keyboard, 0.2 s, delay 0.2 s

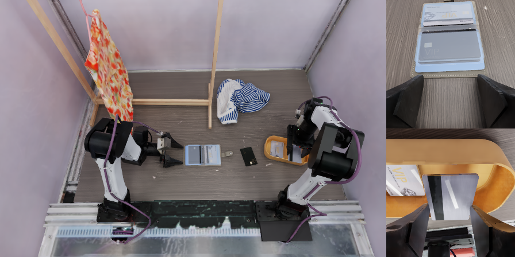R 412 914 401, 2 100 -4, 97 -3 -23, 53. L -73 950 414, 98 18 1, 1 2 -100, 71. Camera 968, -2 87 50, 100 2 0

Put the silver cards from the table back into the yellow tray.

R> d1 f6 x11 L> x1
